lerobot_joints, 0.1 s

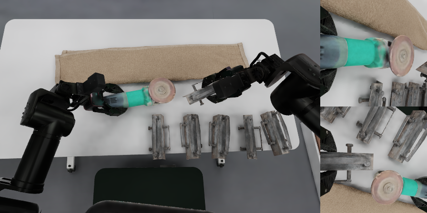R joints -48 -62 59 -102 4 2 64, 452 -206 108, 10 41 -90, 86 41 28, 34. L joints -13 23 -17 -94 -18 22 -72, 446 92 22, 15 -71 -69, -98 -20 0, 59. Camera 152 -2 858, 31 -5 -95, -1 -100 4
{"right_j1.pos": -48.0, "right_j2.pos": -62.0, "right_j3.pos": 58.6, "right_j4.pos": -102.2, "right_j5.pos": 3.8, "right_j6.pos": 1.6, "right_j7.pos": 64.1, "right_grip.pos": 36, "left_j1.pos": -12.8, "left_j2.pos": 22.5, "left_j3.pos": -16.7, "left_j4.pos": -94.0, "left_j5.pos": -17.9, "left_j6.pos": 22.1, "left_j7.pos": -72.1, "left_grip.pos": 63}

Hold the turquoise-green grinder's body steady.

{"right_j1.pos": -48.3, "right_j2.pos": -60.9, "right_j3.pos": 57.7, "right_j4.pos": -101.1, "right_j5.pos": 3.3, "right_j6.pos": 5.9, "right_j7.pos": 62.9, "right_grip.pos": 0, "left_j1.pos": -12.8, "left_j2.pos": 22.5, "left_j3.pos": -16.7, "left_j4.pos": -94.0, "left_j5.pos": -17.9, "left_j6.pos": 22.1, "left_j7.pos": -72.1, "left_grip.pos": 19}
